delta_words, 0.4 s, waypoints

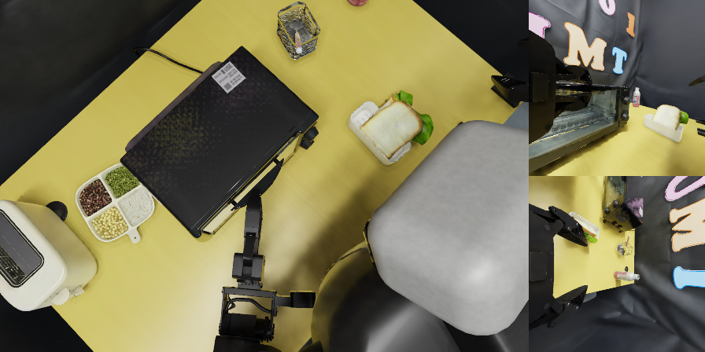R 477 768 368, -62 59 51, 64 2 77, 92. L -16 804 95, 9 5 99, 6 100 -6, 19. Camera 1001, 0 99 17, 100 0 0

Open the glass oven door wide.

L right 25 down 10 near 24 tipaway 7 tipleft 7 close 19
